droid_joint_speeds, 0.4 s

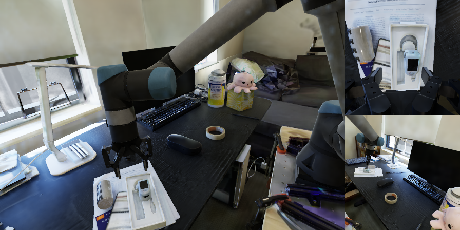R joints -160 -63 99 -120 -82 57, 493 359 115, -14 10 -98, -61 -79 0, 68. Camera 157 626 489, 50 -75 -44, -84 -54 -5

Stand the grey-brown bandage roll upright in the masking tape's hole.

[-0.08, 0.31, -0.46, 0.43, 0.21, -0.22, 0.20]
